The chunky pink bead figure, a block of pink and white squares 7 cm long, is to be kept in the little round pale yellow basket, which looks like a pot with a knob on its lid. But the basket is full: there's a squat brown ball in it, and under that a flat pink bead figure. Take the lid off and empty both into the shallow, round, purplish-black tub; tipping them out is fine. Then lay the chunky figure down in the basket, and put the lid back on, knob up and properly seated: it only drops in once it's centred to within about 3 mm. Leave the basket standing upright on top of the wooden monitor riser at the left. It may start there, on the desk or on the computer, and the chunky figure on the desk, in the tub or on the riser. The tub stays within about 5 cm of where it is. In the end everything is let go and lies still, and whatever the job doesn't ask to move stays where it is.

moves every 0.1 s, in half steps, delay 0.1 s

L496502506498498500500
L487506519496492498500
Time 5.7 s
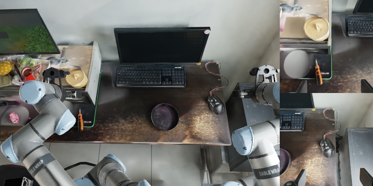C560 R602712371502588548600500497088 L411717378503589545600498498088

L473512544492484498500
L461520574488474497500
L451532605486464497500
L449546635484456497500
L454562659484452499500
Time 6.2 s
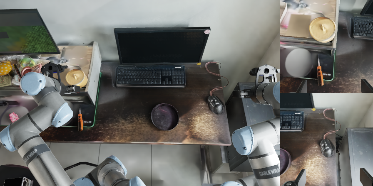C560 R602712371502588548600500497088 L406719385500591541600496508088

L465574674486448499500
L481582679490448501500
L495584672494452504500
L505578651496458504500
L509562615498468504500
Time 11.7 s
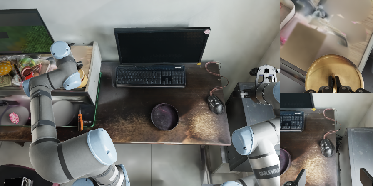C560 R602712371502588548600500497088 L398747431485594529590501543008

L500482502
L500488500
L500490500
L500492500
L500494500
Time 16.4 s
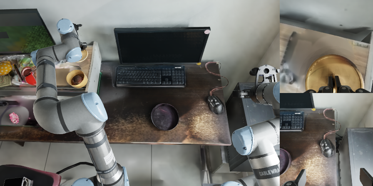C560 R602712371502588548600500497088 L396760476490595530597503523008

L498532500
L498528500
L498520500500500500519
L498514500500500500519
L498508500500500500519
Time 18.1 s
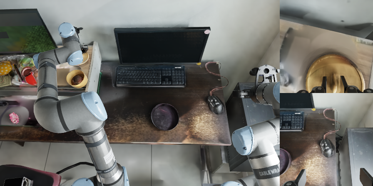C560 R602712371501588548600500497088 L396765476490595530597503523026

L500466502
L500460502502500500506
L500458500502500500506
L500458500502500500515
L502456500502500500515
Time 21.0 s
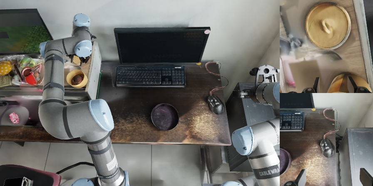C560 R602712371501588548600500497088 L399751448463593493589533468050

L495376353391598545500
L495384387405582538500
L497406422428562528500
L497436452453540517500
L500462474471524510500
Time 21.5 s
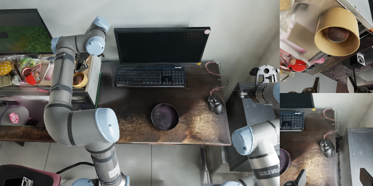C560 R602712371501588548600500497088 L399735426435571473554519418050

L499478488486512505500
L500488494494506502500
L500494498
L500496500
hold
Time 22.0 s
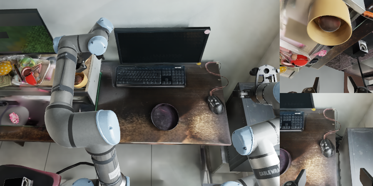C560 R602712371501588548600500497088 L399731424431567472547513413050

hold
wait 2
L502510498
L502520494
L504530492500500500495
L505538490500500500495
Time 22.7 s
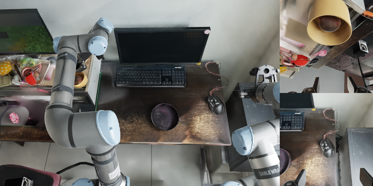C560 R602712371501588548600500497088 L399732424431567473547513413050

L507542488500500500492
L507544488500500500492
L507544488500500500492
L507544488500500500494
L507544488500500500494
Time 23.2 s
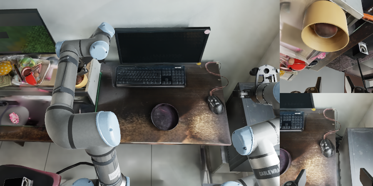C560 R602712371501588548600500497088 L399738422431567473547513413042

L507544488500500500495
L507544488500500500494
L507544488500500500495
L507544486500500500494
L507544486500500500494
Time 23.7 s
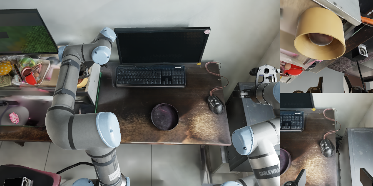C560 R602712371501588548600500497088 L400744421431567473547513413036

L507544486500500500494
L507544488500500500494
L507544488498498500494
L507544490498498500495
L504544492
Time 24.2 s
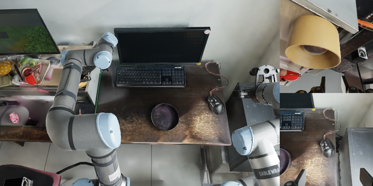C560 R602712371501588548600500497088 L401750419430567473547513413029

L504548494
L502550496
L502550496
L500546498
L500542498
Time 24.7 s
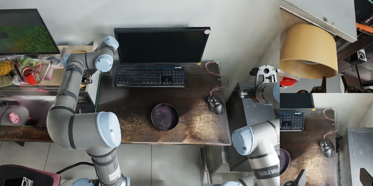C560 R602712371501588548600500497088 L402756418431566472547513413027

L500532498500500500473
L500524498500500500473
L500516498500500500473
L500512498
L500508500500500500484
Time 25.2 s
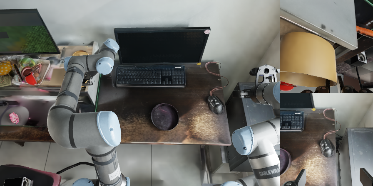C560 R602712371501588548600500497088 L402759418431567472547513413012

L500508500498500500492
L502508500498500500492
L502506498498500500492
L502506498
L502506498
L502506498
L502506498
L502496498
L502486498
L502478498
L500468500
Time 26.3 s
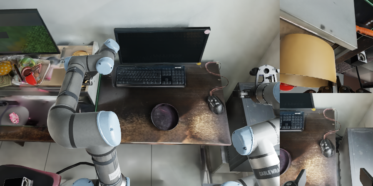C560 R602712371501588548600500497088 L402759418430566472547513413008

L500462500
L500458500
L500456500
L500456500
L500456500
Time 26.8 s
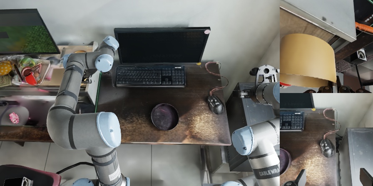C560 R602712371501588548600500497088 L402754418430566472547513413008

L500456500
L500456500
L500456500
L500456500
L500456500
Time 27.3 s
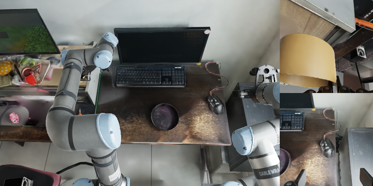C560 R602712371502588548600500497088 L402748418430566472547513413008

L500456500
L500456500
L500456500
L500456500
L500466500
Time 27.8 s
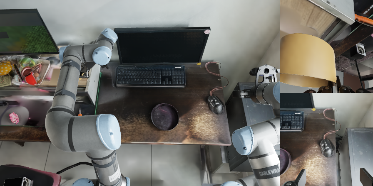C560 R602712371502588548600500497088 L402742418430566472547513413008

L500476498
L500486498
L500492498
L500496500
hold
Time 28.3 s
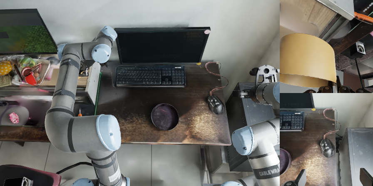C560 R602712371502588548600500497088 L402738418430566472547513413008

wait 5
L520508501500504496492
L572534500497510486492
L652570499492522471492
L747610487483536455492
L719598486485532459492
L787624464477544448492
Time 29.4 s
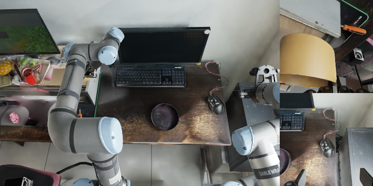C560 R602712371502588548600500497088 L417744418436572475542506409008

L721594466482534461492
L787614436477544450492
L722588444480534461492
L786606406475546450492
L721582422478536463492
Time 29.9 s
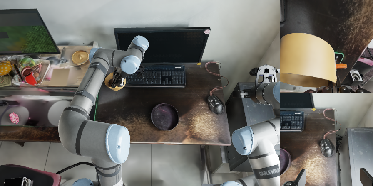C560 R602712371502588548600500497088 L455759412450584479522489403008

L774596381473546452492
L708572403478536465492
L747580365473542456492
L685560391480532467492
L705564364476536462492
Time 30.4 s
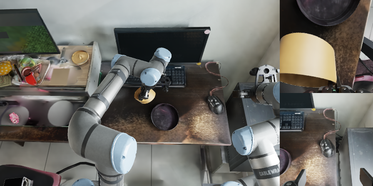C560 R602712371502588548600500497088 L491771397465591478498475403008

L695558358476536464492
L668550370478532469492
L620538403483524477492
L574524438489516487492
L538516466494508494492
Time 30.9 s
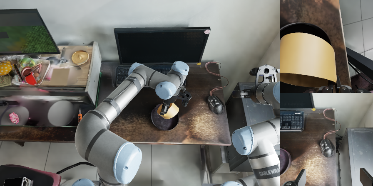C560 R602712371502588548600500497088 L518778379476593473477467408008

L517510483496504498492
L509508491
L502508494
L500506496
L500504498
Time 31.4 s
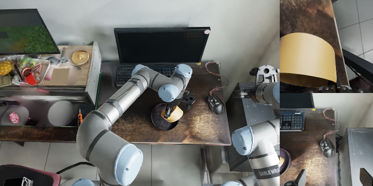C560 R602712371502588548600500497088 L521779376478593471474466410008

hold
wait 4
L500502500489500489492
L500506500477500479492
L500510500468500468492
L502514500460500461492
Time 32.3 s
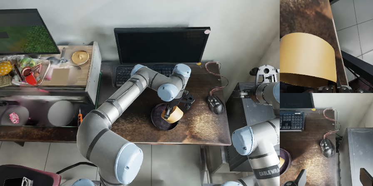C560 R602712371502588548600500497088 L521780375481593467473463411008

L502516502457500457492
L500520502455500455492
L500522504453500455492
L498526504453500455492
L498524506453498455492
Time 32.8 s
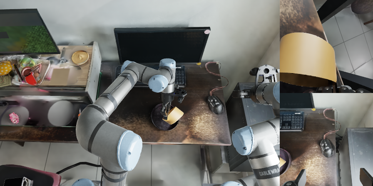C560 R602712371502588548600500497088 L521783375500585447463451421008

L498524506453498455492
L496518508453498455492
L496514508453498455492
L493508510457498457492
L493504510460498459492
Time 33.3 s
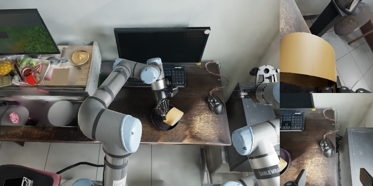C560 R602712371502588548600500497088 L520786376518567428451442435008

L493502512462500464492
L493500512464500464492
L491502511464500466492
L491502511464500466492
L491502511464498466492
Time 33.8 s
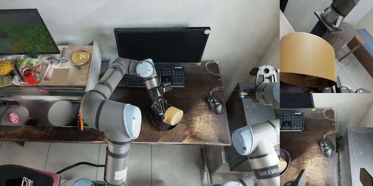C560 R602712371502588548600500497088 L519787377529547416440441446008

L491504511464498468492
L491506511466498468492
L491506511466498468492
L491506513468500468492
L489504515470500470492
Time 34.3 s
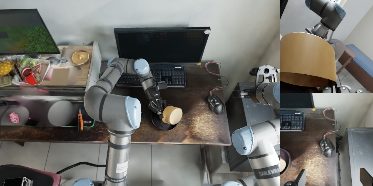C560 R602712371502588548600500497088 L518788379535525410430443457008

L489504515470500472492
L487502515472500472492
L489502513477500479492
L491502511483498483492
L498494504498498498492
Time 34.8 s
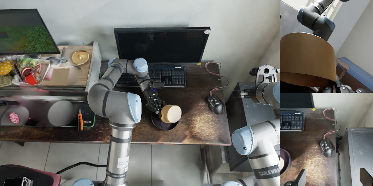C560 R602712371502588548600500497088 L516789381537506407422448465008

L502484500511498511492
L506476494523500521492
L509466491530500528492
L511464489536500532492
L513462487538500534492
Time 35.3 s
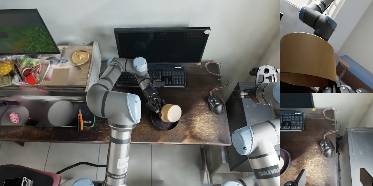C560 R602712371502588548600500497088 L516787381537513408425446462008

L513464485540500537492
L515464485542500539492
L515464483544500541492
L515466483546500541492
L517466483545500543492
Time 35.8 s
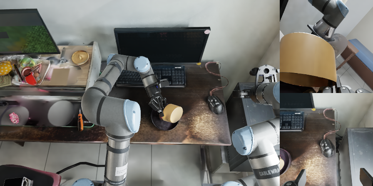C560 R602712371502588548600500497088 L518781379532538413436441451008

L517468483547500543492
L517470483547500543492
L517472481549498543492
L515472483548498541492
L515468483546498541492
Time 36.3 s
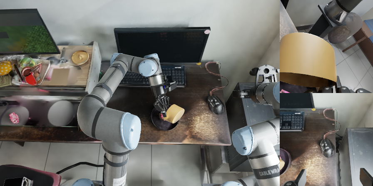C560 R602712371502588548600500497088 L521777376520564426449442437008

L513466485544500539492
L513464487542500539492
L513462487544500539492
L513462487544500539492
L513462489546500541492
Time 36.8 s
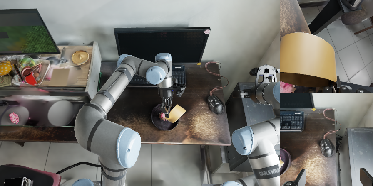C560 R602712371502588548600500497088 L523773374504581442461448424008

L513462489547500543492
L511464489547500543492
L511464491549500543492
L508472495538500532492
L506480496527500522492
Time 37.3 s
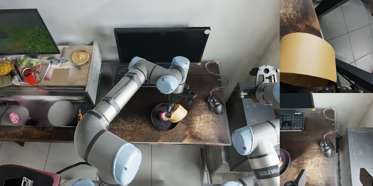C560 R602712371502588548600500497088 L525768371484591463471460413008

L504486500517500511492
L502490500510500505492
L502492500
L500496500
hold
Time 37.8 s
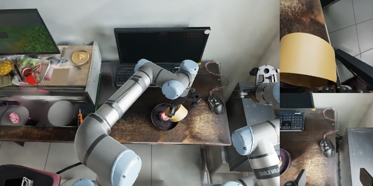C560 R602712371501588548600500497088 L525766371478593472474466410008

hold
hold
hold
hold
hold
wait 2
